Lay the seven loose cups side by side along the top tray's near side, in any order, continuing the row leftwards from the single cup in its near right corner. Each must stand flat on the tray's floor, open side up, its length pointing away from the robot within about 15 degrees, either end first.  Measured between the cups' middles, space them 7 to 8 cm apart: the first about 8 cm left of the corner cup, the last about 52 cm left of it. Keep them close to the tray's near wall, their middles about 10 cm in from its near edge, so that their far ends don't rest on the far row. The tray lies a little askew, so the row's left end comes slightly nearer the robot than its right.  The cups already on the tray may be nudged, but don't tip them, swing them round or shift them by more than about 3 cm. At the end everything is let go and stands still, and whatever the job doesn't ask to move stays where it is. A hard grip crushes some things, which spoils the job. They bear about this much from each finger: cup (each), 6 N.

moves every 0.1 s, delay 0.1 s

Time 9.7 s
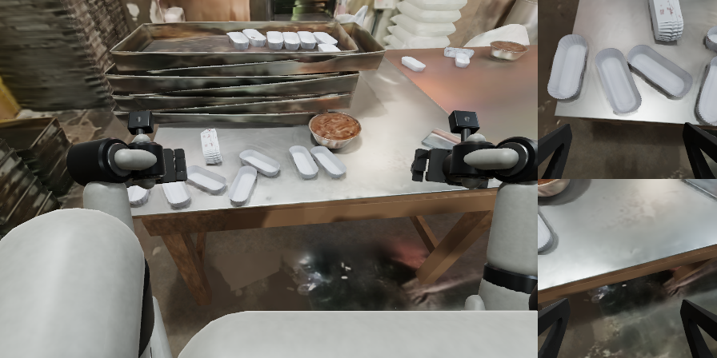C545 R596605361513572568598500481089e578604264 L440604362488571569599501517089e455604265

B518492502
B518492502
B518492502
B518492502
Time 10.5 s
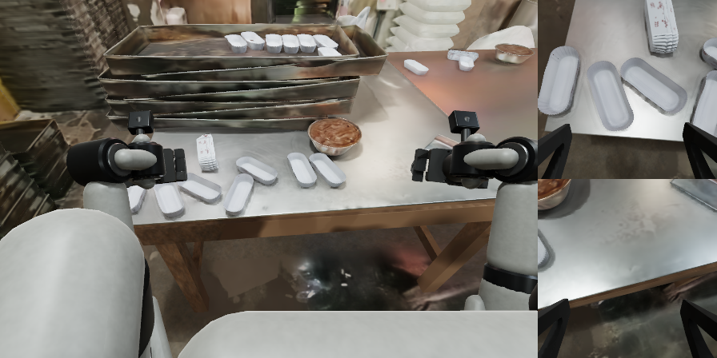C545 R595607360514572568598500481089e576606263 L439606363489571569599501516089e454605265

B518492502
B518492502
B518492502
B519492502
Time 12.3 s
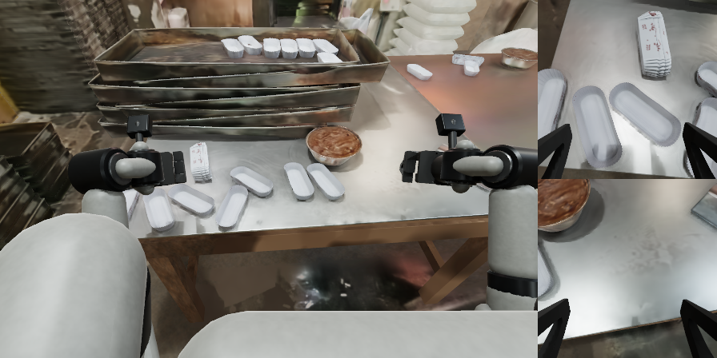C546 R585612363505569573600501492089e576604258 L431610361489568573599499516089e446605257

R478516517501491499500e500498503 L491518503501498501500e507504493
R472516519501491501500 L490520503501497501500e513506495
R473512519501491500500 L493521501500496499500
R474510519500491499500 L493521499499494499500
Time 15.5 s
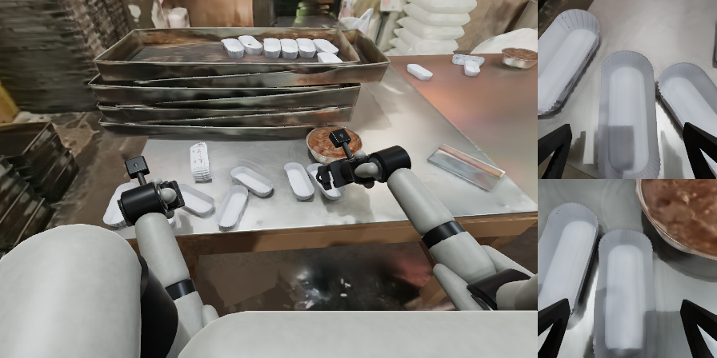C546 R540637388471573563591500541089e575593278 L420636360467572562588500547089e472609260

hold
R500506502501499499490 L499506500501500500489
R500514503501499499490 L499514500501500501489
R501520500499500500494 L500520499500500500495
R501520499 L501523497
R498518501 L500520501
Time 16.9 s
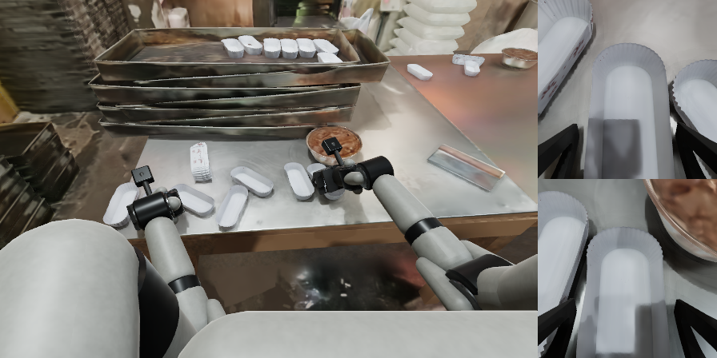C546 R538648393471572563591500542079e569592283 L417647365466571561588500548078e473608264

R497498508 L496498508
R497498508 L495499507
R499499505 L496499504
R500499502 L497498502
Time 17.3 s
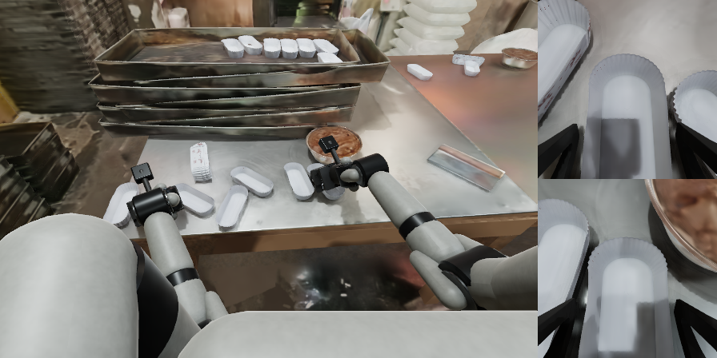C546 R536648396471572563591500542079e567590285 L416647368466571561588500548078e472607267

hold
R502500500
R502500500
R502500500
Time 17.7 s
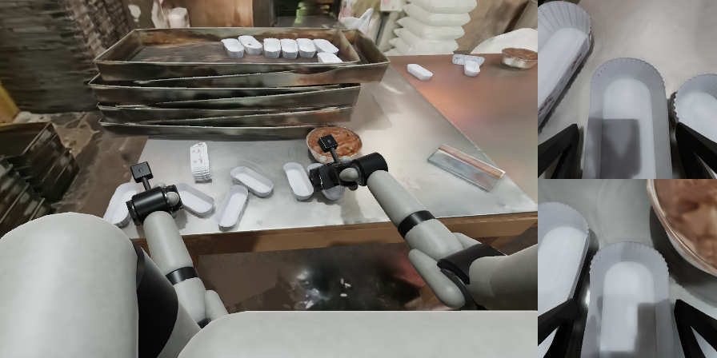C546 R536648396471572563591500542079e567590286 L416647368466571562588500548078e472607267

R502500500
hold
hold
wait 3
R501500499500500500479 L501500500500500500480
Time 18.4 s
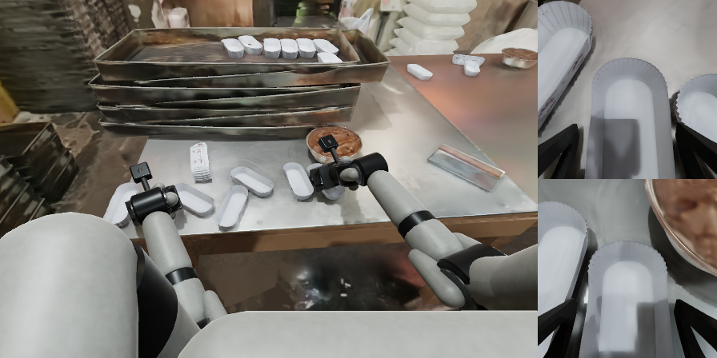C546 R536648396471572563591500542079e567590286 L415647368466571562588500548078e471607267

R500500499500500500479 L500500500500500500480
R500500500500500500489 L501500500500500500491
hold
hold
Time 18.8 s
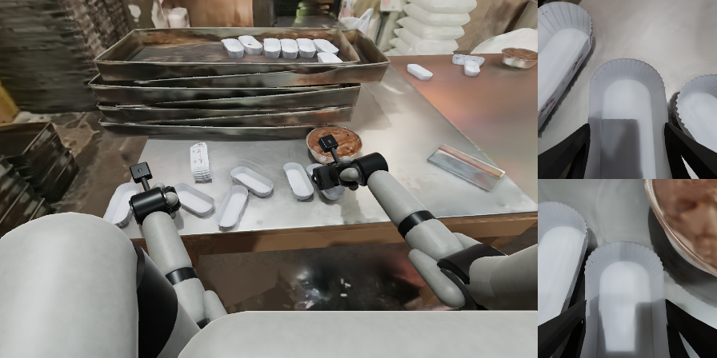C546 R536648396471572563591500542059e567590286 L415647368466571562588500548059e471607267

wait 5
R498492497 L500491501
R496484494 L500482503
R494471491 L500470505499501500500
R496466488 L499458511
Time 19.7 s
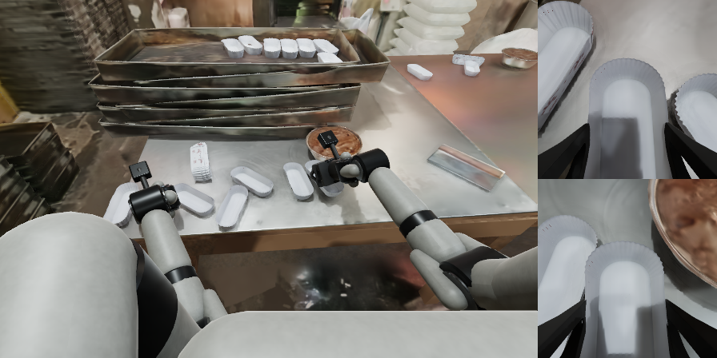C546 R534642396470571563590500543059e568591285 L415645367467572560588500548059e471606268

R498462495500502499500 L506449523500504500500
R501461504501503499500 L514448531499507500500
R502460511500504499500 L522448537500509500500
R504454517501505500500 L525451537501508500500
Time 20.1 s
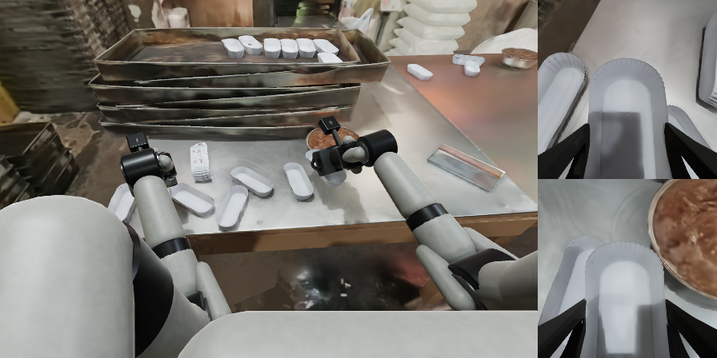C546 R534629394472572563591500541059e569590285 L419626376471573562590500543059e468601276

R500453521501506500500 L530458535501509500500
R501456521501507500500 L531460534501509500500
R502458521500508500500 L534460534500509500500
R503458520500509500500 L535459534501509500500
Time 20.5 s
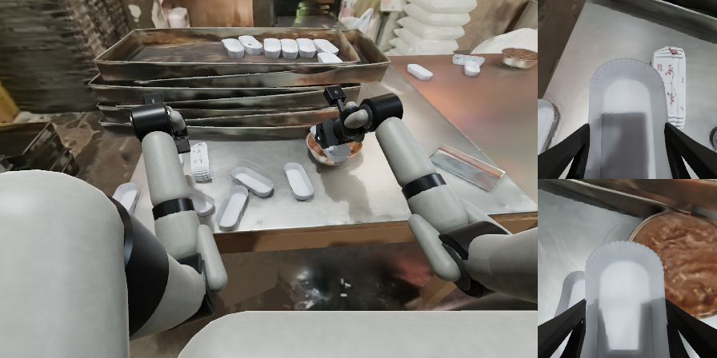C546 R536612402477571566595500533059e565583292 L430610390478573565595500532059e466593287

R503457520500509500500 L537458533501510500500
R502457520500509500500 L538459531501510500500
R504457519499510499500 L538458530501509500500
R504456518499510499500 L540457529501510500500
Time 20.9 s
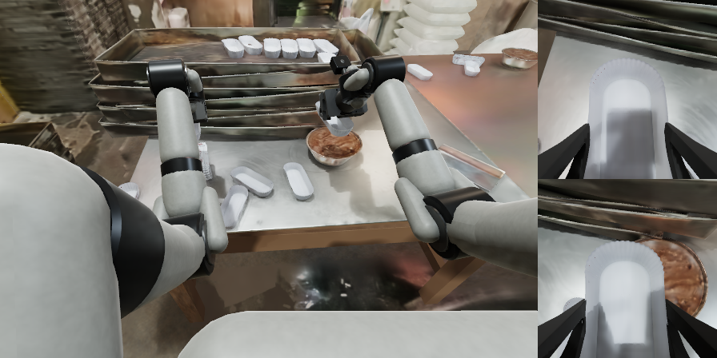C546 R539597410485572568598501520059e558573300 L444595402486572568598501520059e466581297

R502454516500509499500 L542455526501511500500
R503453515501509499500 L541454524501510500500
R504453512501510499500 L542454522501510500500
R504453511501510499500e473458510 L544453520501511499500
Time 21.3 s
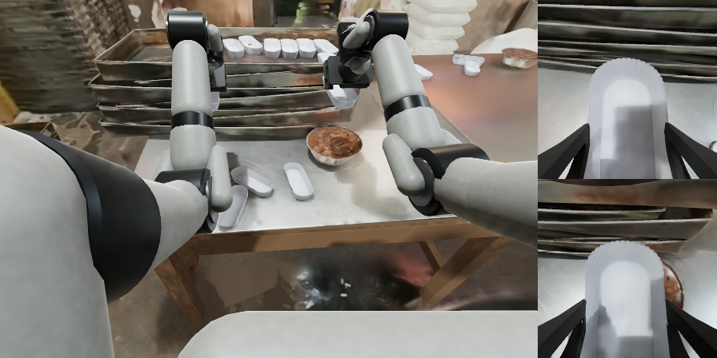C546 R542581417495572569600501506059e551560307 L458580412494572569600501507059e469567305

R500469506500505498500e480473505 L528468512501507499500
R490486501 L511484504
R492500498 L503500500
R499504498 L501503499
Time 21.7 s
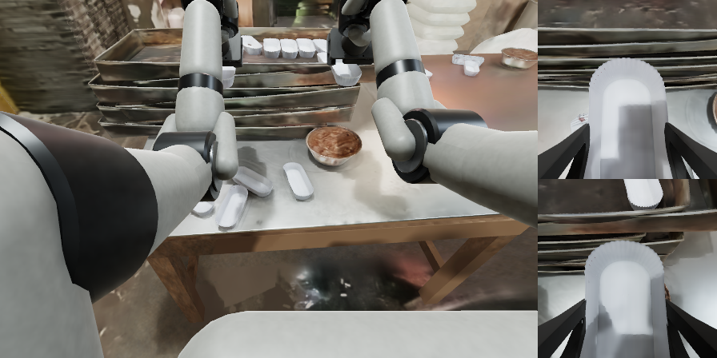C546 R543570420501571570600500499059e545550309 L468569416500571570600500499059e471557309

R500502498
R499501498
hold
hold
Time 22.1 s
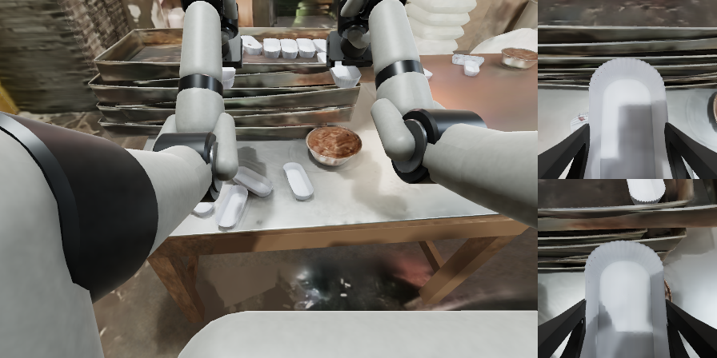C546 R542571419501572569600500499059e545550309 L468569416500571570600500500059e471557309

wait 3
B505500500
B510500500
B515501501
B518502501
B519503500
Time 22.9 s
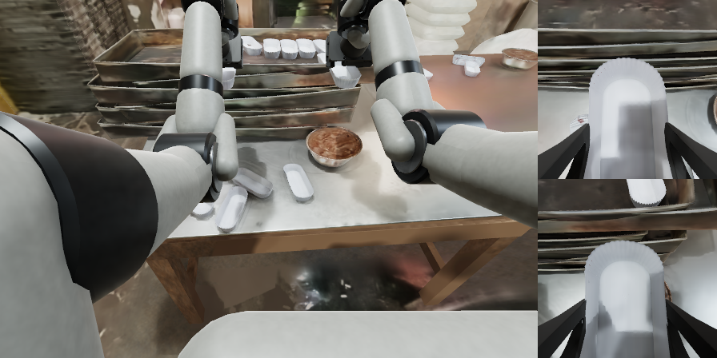C546 R542571420501572569600500499059e544550310 L468570417500571570600500499059e471557309

B519504500
B519505500
B519505500
B519505500
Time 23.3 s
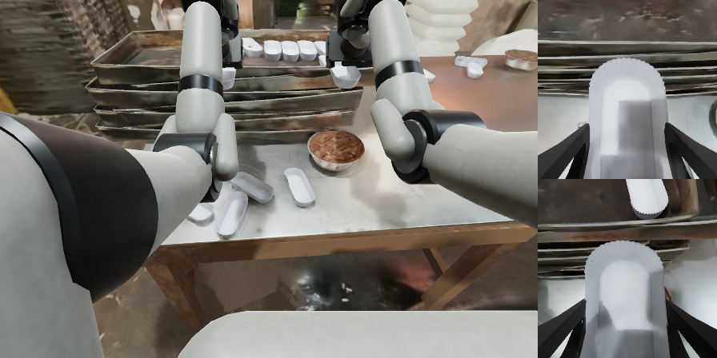C545 R544570421500572569600500500059e547550312 L470569418500571570600500500059e474556310

B519505500
B519505500
B519505500
B519505500
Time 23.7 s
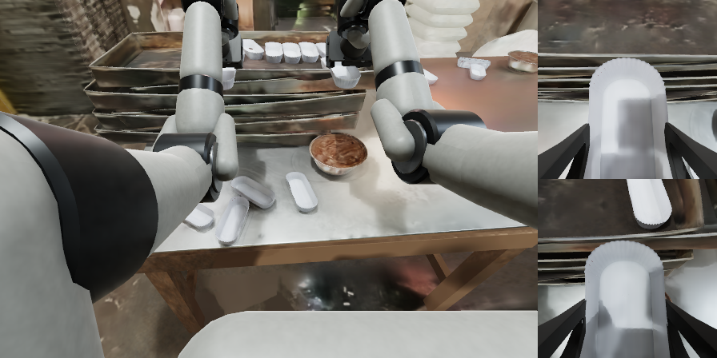C545 R544570428501572569600500499059e546550318 L470569425501571570600500499059e472556318

B519504501
B519504500
B519504500
B519505500
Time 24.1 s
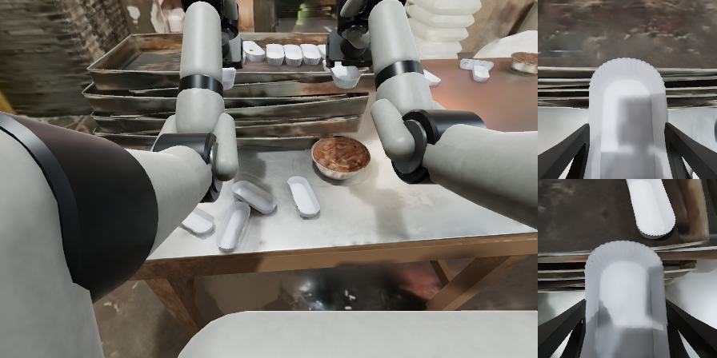C545 R545571422500572569600500500059e548551312 L470570418500571570600500500059e474557311

B520505500
B520505501
B520505500
B519505500
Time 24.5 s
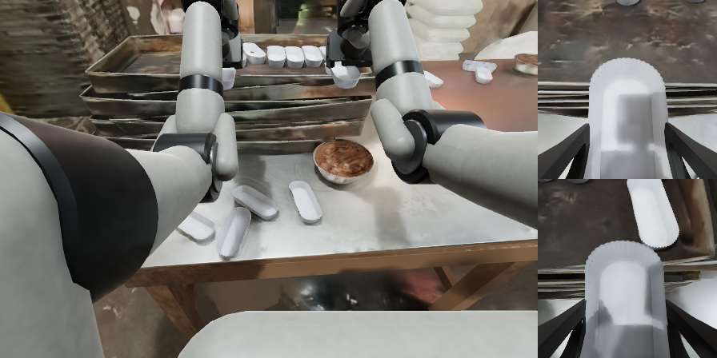C545 R544569422501572569600500500059e547549312 L470568419500571570600500500059e473556311

B519505500
B519504500
B519504500
B519504500
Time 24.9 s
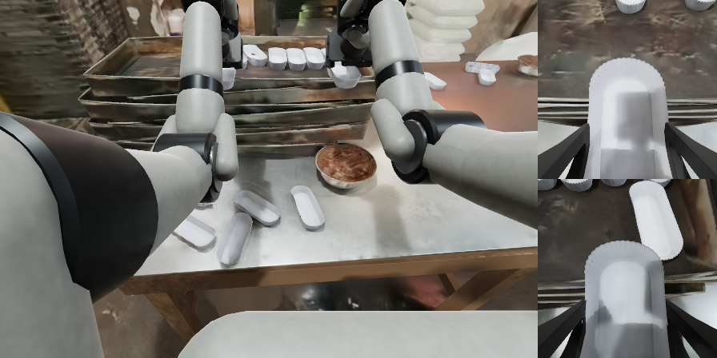C546 R545573423500572569600500500059e548553313 L471572419500571570600500500059e475560311

B519505500
B519505500
B519505500
B519505501
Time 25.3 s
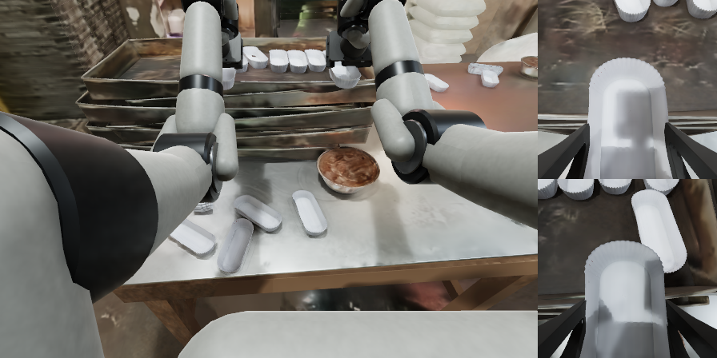C545 R545569423501572569600500499059e547549313 L471568420500571570600500499059e473556312

B519505501
B519505500
B519504500
B519504500
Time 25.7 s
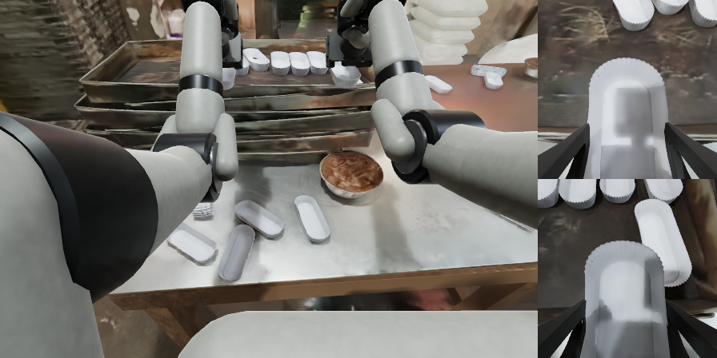C545 R546572422500572569600500500059e549552312 L471571418500571570600500500059e475559311

B519504500
B519505500
B519505500
B519505500
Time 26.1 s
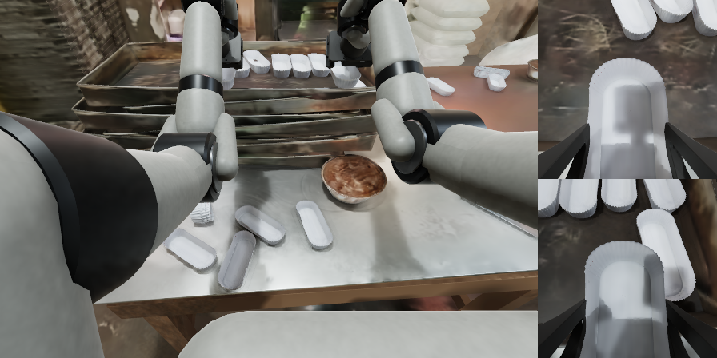C545 R546569423501572569600500499059e549549313 L472568420500571570600500499059e475555312

B520505500
B520505501
B520505501
B519504500
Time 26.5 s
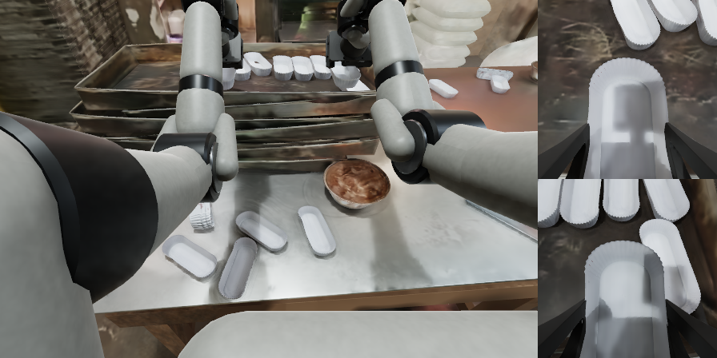C545 R546571425501572569600500499059e548550315 L471570422500571570600500499059e474557314

B519504500
B519504500
B519505500
B519505500
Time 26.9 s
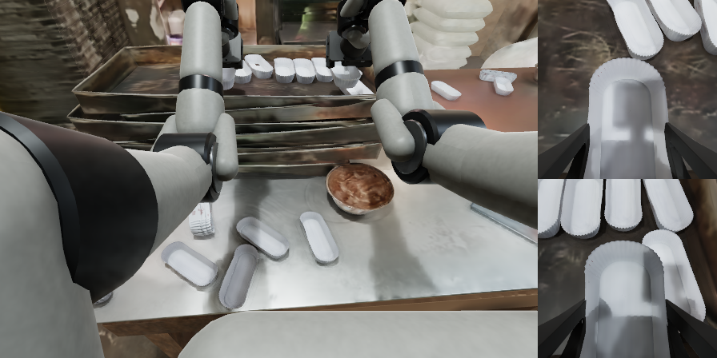C545 R545574423500572569600500500059e548554314 L471573420500571570600500500059e475561312

B519505500
B519505500
B519505500
B519505500
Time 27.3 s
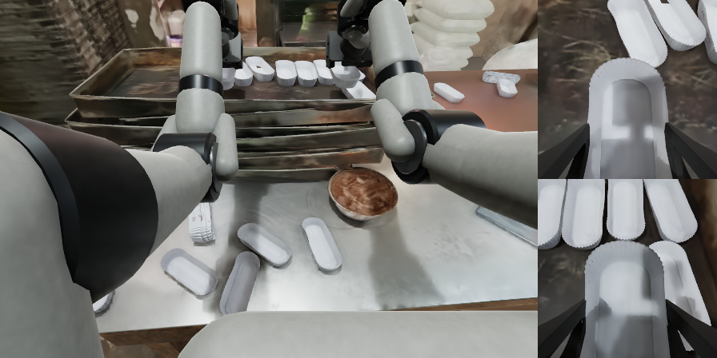C546 R543571422500572569600500500059e546551312 L469570418500571570600500500059e473557311

B519504501
B519504500
B519504500
B519505500
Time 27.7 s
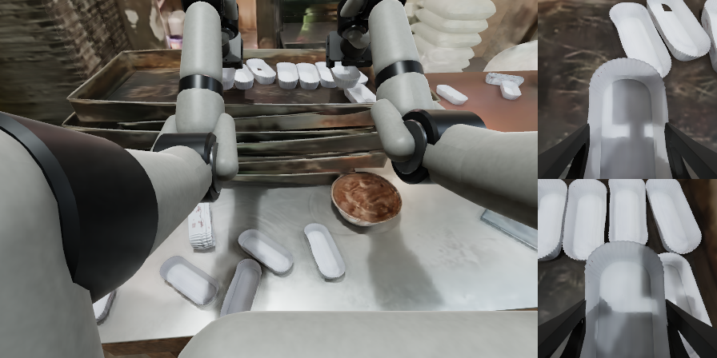C545 R546570423501572569600500499059e548549313 L472569420501571570600500499059e474556312

B515504500
B510503500
B505502500
hold
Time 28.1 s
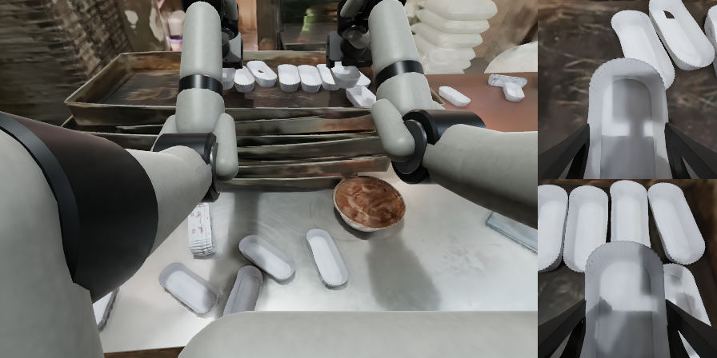C545 R546570423500572569600500500059e549550312 L472569419500571570600500500059e476557311

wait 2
R500514499501501501500 L501512499
R499527497 L501524498500501500500
R499537496 L501533497
R499531498 L500526498
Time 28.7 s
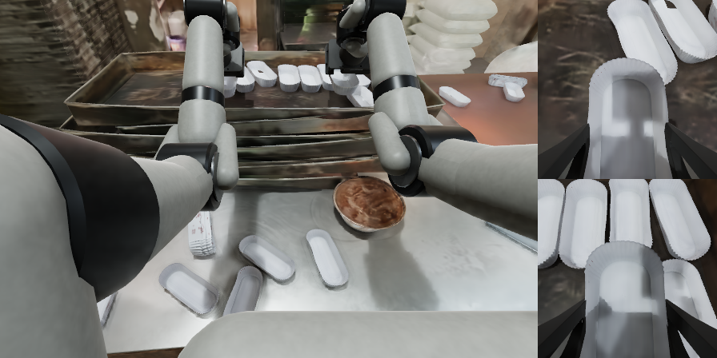C545 R546577421500572569600500500059e549555311 L472576418501572569600500499059e475560310

R500519500e492512496 L499517500
R500506501e490506497 L499508500
R494506502 L499506500
R497508502 L499507501
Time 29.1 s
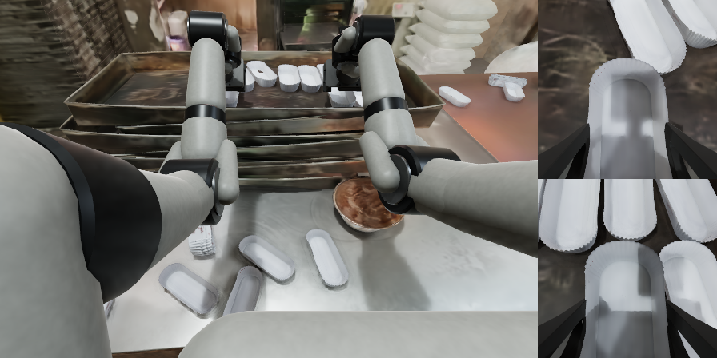C545 R546585421501572569600499499059e547561310 L473583418501572569600499499059e475565309

R500510501 L498508501
R500510501 L499507500
R500507501 L499506500
R500508501 L499507500
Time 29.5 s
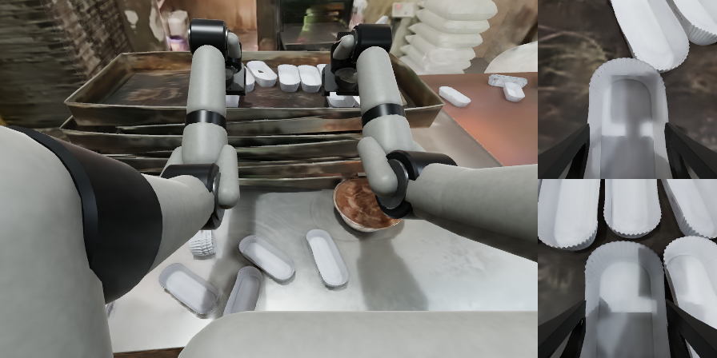C545 R546588421501572569600500499059e547563309 L473586418502572569600499498059e475567308

R500509501 L499506500
R499508500e493502498 L499505500
R499506500e493501499 L499503500
R497503500 L499501500
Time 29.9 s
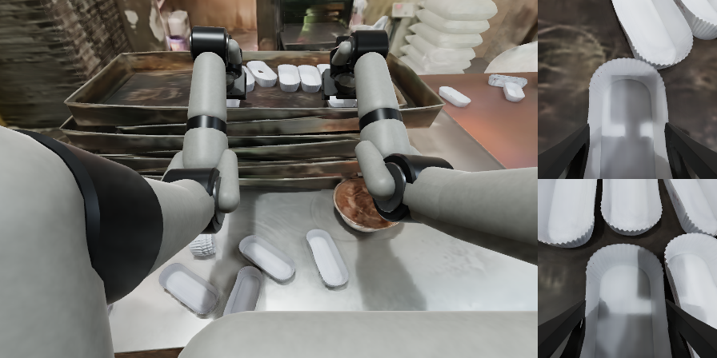C545 R546590421502572570600499499059e546564309 L473588418502572569600499498059e475568307

R498502500 L498501500
R498502500 L498500500
R498502500
R498502500
R498502500
hold
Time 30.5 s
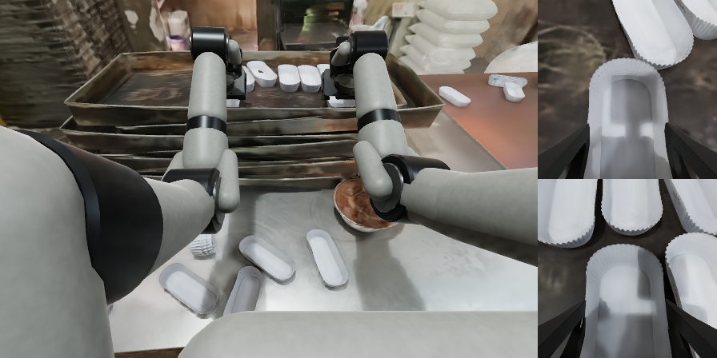C545 R546590421501571570600499499059e545564309 L473588418502572569600499498059e475568307

hold
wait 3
R500500500500500500506 L500500500501500501506
R500500500500500500506 L500500500501500501506
hold
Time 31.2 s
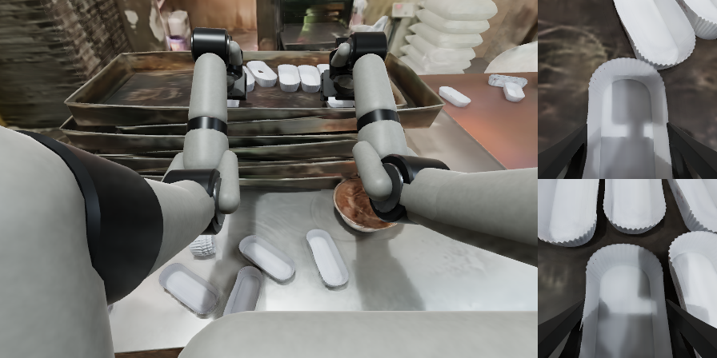C545 R546591421501572570600500499061e545564309 L473589418501572570600500499063e475568307

R502497500 L499497501
R501496501 L499497501
R501497501
R501490501 L500491501
R501484501 L499484501
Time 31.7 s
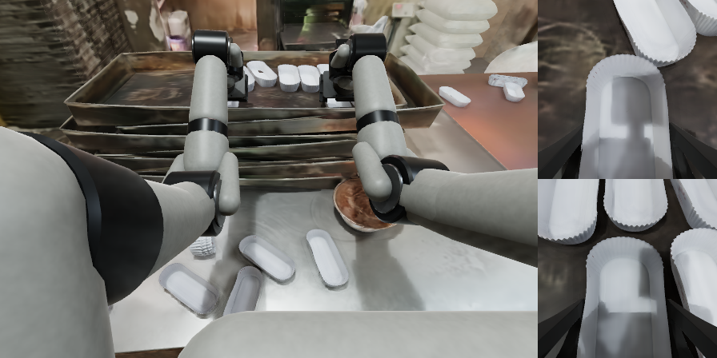C545 R546591421501572569600500499063e545563309 L473589418501572570600500499064e475568307

R501471501 L500472501
R501464500 L501465500
R505468488505496501500 L503473488507500499500
R509473477509492501500 L506484475512500499500
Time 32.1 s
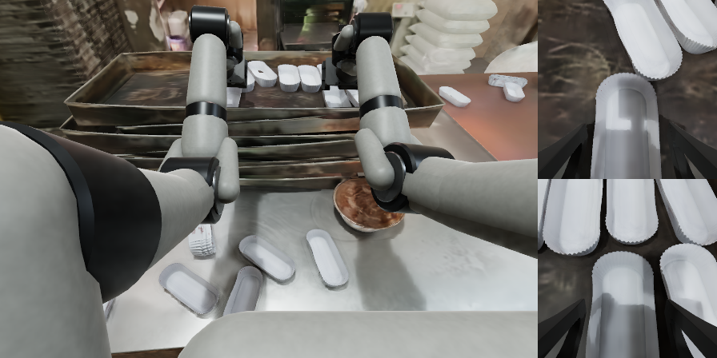C545 R546580421500571571600500500063e546562309 L473577418500569572600501499064e476566308

R513491473506493500500 L508505470509500500500
R518508471503495500500 L506523469504500499500
R514502470505493499500 L505520467504500500500
R509498468506492499500 L507518465505501500500
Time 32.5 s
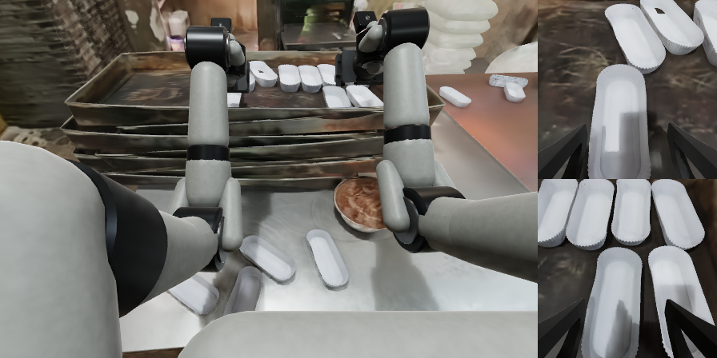C545 R550573409490561579599501512063e556576303 L476576405500557582600502499064e476583298

R508502480503496499500 L505515478
R507506479501496499500 L502518478
R504504473502494500500 L504516473500502500500
R508501467504494499500 L506521466501503500500
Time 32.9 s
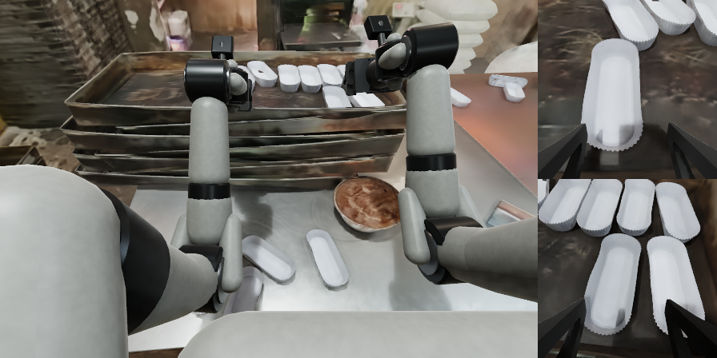C545 R552572401485557581598500518063e563584297 L477580397501554584600502498064e476592290

R507506479501496499500 L503520477
R506510479500497499500 L504526477496502500500
R506509473500496499500 L507531471495503500500
R508510467500496499500 L509539463494504500500
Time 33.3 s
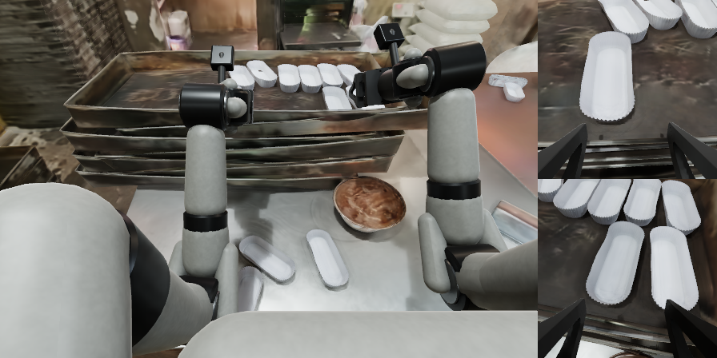C545 R554573391480554582597499525063e570590290 L478581388503550587600502496064e474599282

R506511479 L505530476495502500500
R504515482498499500500 L507521485497503500500
R503519479497498500500 L512523487497506500500
R504525474497498500500e514512474 L515534483496508500500
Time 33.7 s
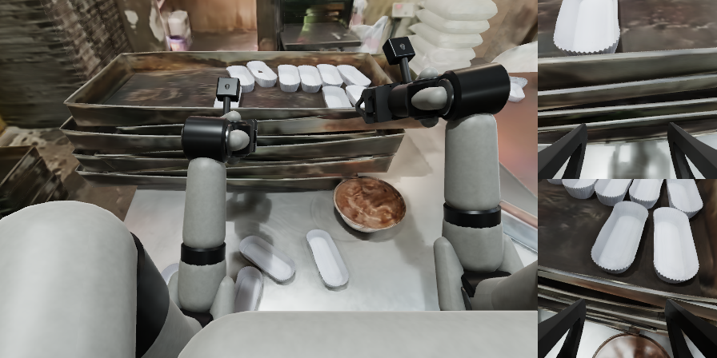C545 R556577382478554581596498528063e574595282 L481594379505556583600502492064e472604273

R503518484 L509524488497505500500
R506520491497502499500 L513521488497504499500
R504524494496501499500 L518523487497505499500
R504533491495502499500 L521531483495506499500
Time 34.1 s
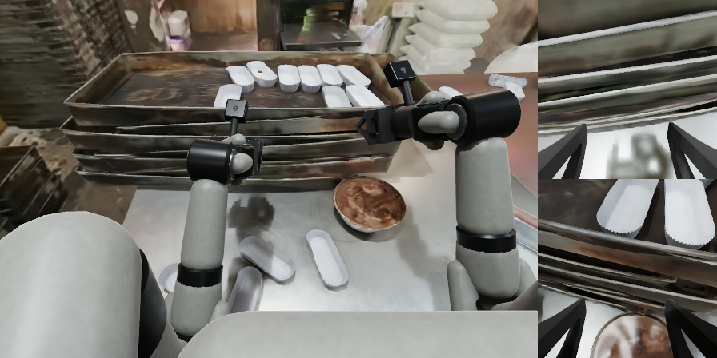C545 R556587375475559577595501530063e578599275 L486604374511559580599502485064e470607265

R503522494496501499500 L512523488496504500500
R502522495497502498500e504503490 L513520488497504500500
R501526494497503498500 L517523484496505500500
R501534491495504498500 L521531479495505500500
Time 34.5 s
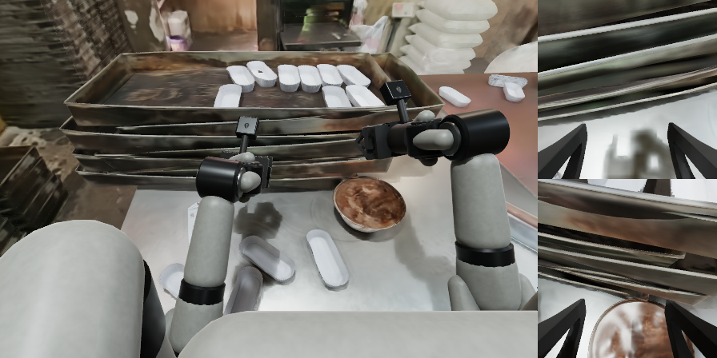C545 R557596373477562575596502528063e577601270 L492613368516562576598502479064e469609260

R501524494496503498500 L512521487497503500500
R501520495498503498500 L512520486497503500500
R501524493498504498500e501504487 L515522482496504501500
R500533489496504499500e500506483 L520528475495505501500
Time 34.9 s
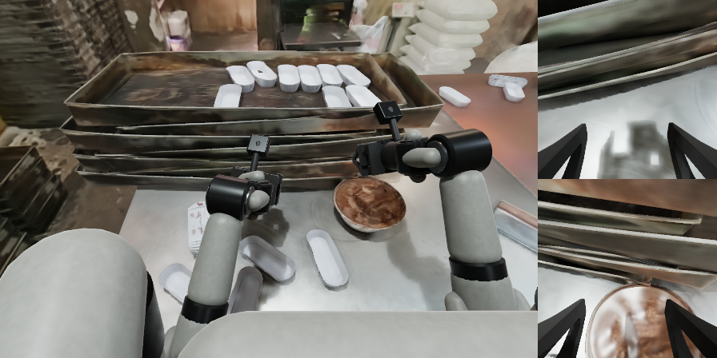C545 R557606370482566573597501523063e577604266 L498621362520565573596501474064e469610254

R501523492497502499500 L511520484497503501500
R501520491498503498500 L509518482497503501500
R500524488498505498500 L512519476497504501500
R499529485496505499500 L515522471496505501500
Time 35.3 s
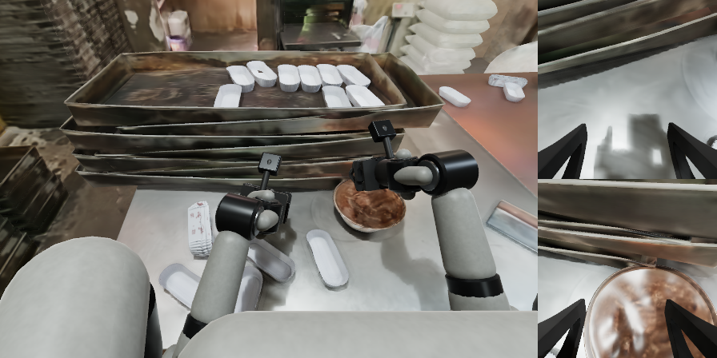C545 R557615367484569571598501520063e576605261 L502628356521568570595501470064e468610249

R500520489497503499500 L509515480497503501500
R501511490499503499500 L505507484
R501508489501504498500 L503503483500501500500
R499510487500504499500 L504505480
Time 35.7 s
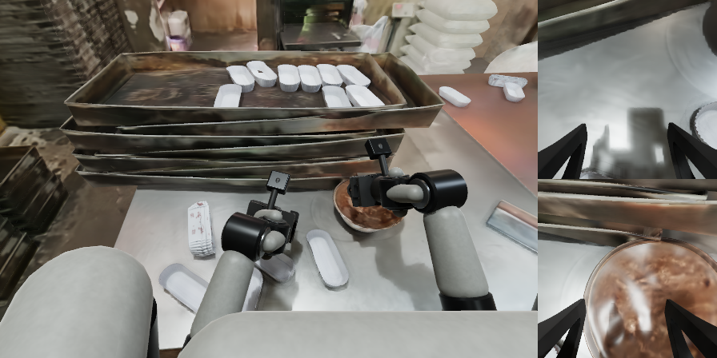C545 R557623362488572569599501516063e573608255 L505633348523571567594501466064e466610243

R499509490 L503506483499502500500
R501504493500502499500 L503503488
R501503495 L502502490e503500490
R501503495500502498500 L503502491e504500491
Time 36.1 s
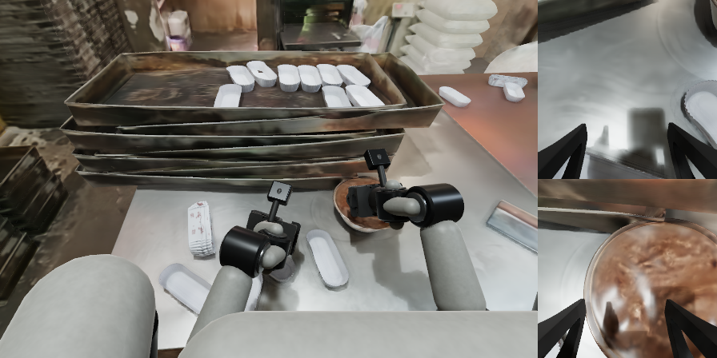C545 R556626358489572568599502514063e571609250 L505635342523571567594503465064e465610238

R501503495500503498500e490503492 L505503490498501499500
R501503495e490503492 L505501491
R497503494 L505501491
R498502496 L503502493
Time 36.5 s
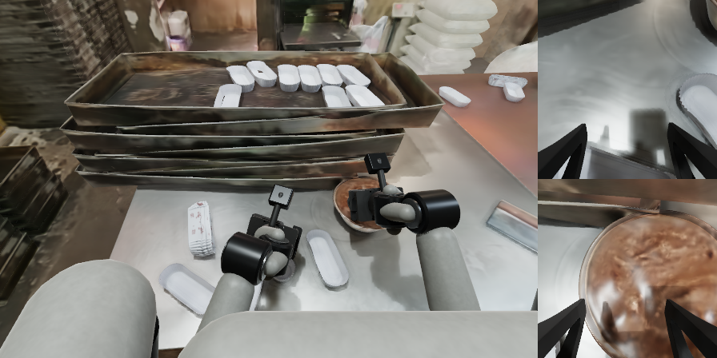C545 R557628356493572569599499511063e569610249 L506635340524571566594501465064e465610236

R498500498 L502502496
L501500498
L501500498
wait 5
B496503504
B491504508
B487505510
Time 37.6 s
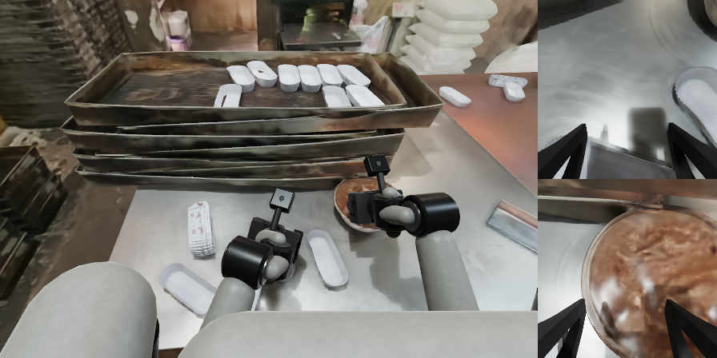C545 R556628355493573568599500511063e568610247 L506636339524572565593501465064e465610234

B483506511
B482506511
B482507512
B482507512
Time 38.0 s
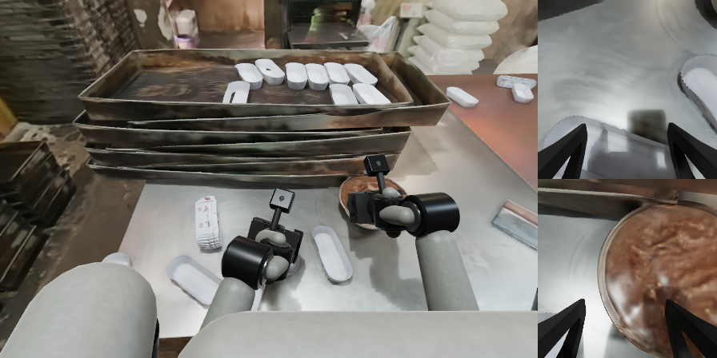C545 R554633357492573568599500512063e568615250 L505641340524572566594501465064e465615235

B482507512
B482507512
B482507512
B482507511
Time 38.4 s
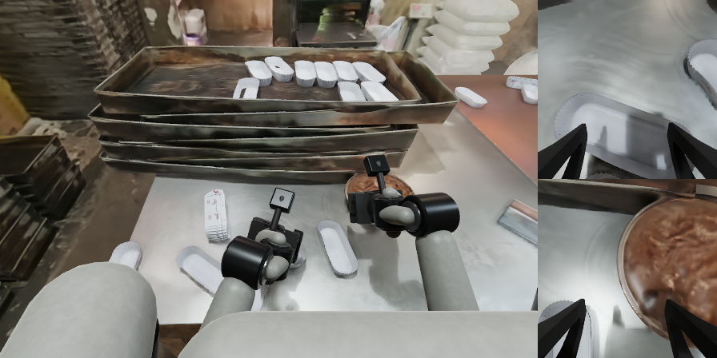C544 R555628354493573568599500510063e567610246 L506635338525572565593501464064e463610234

B482506511
B482506512
B482506512
B482507512
